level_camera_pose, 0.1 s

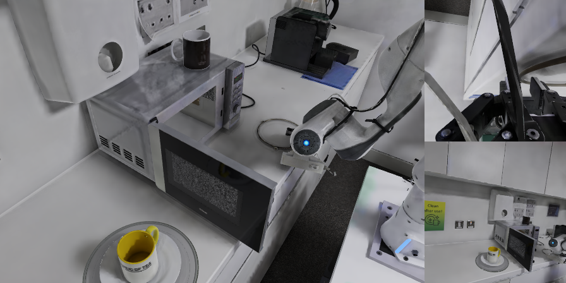R 353 725 907, 28 56 78, -94 0 33, 28. Camera 745, 1 65 76, 100 -2 0
R588681477528556578406500533028

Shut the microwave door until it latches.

R587674475526562574405501532028
